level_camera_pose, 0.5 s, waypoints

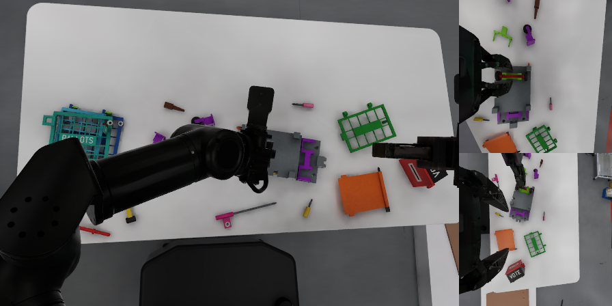R 451 609 119, 0 97 22, 100 -1 2, 96. L 199 789 142, 23 95 21, 97 -20 -15, 23. Camera 843, 17 97 16, 98 -18 0
R613652280500597522600499502096 L550697285523595521597480485023

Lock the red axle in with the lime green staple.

L542692285517596521597480510024
